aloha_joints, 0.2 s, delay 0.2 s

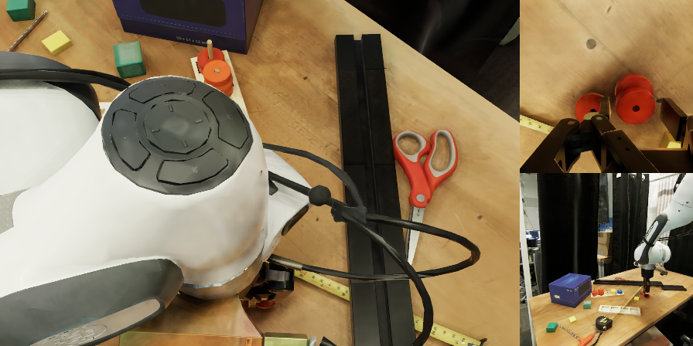R joints -18 17 -6 -131 6 149 -64, 482 -219 25, 0 0 -100, -57 82 0, 48. Camera 406 -336 568, 35 29 -89, 61 -79 -2
[-0.317, 0.305, -0.106, -2.295, 0.102, 2.594, -1.110, 0.59]

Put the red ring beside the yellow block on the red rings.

[-0.317, 0.305, -0.107, -2.295, 0.103, 2.595, -1.110, 0.00]
